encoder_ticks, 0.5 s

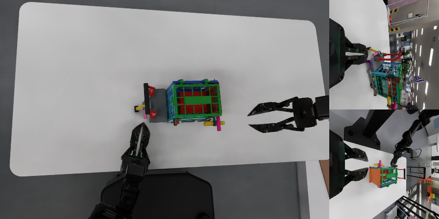R joints -21 -68 30 -111 -26 16 67, 374 -196 184, -4 70 -71, 100 5 -1, 26. L joints 30 23 -21 -112 10 1 14, 371 125 42, 91 -23 -34, -24 -97 0, 0. Camera 300 194 843, 15 -18 -97, -3 -98 18
1805,1278,2388,782,1755,2232,2810,26,2389,2308,1810,771,2163,2059,2203,0

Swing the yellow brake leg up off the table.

1805,1278,2388,782,1755,2232,2810,27,2319,2276,1804,835,2163,2070,2184,0
